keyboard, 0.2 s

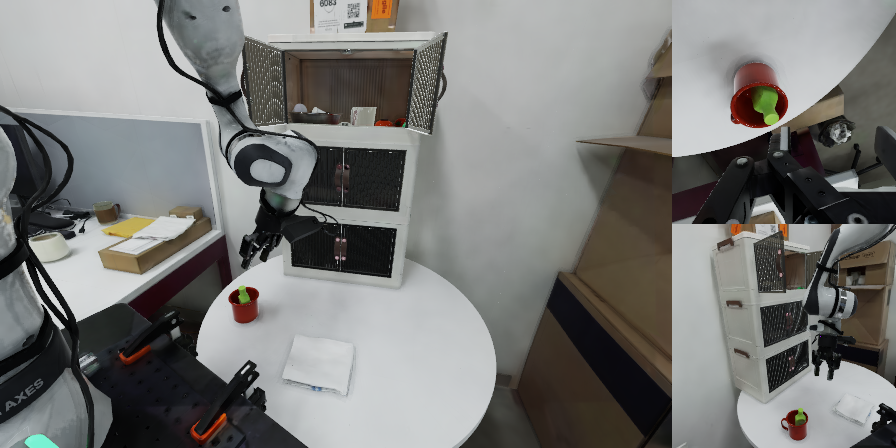R -204 371 603, -40 92 2, -42 -17 -89, 65. Camera 625, 1 39 92, 100 -2 0

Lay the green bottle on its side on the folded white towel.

> a5 f22 w18 i3 q5 j5 x6
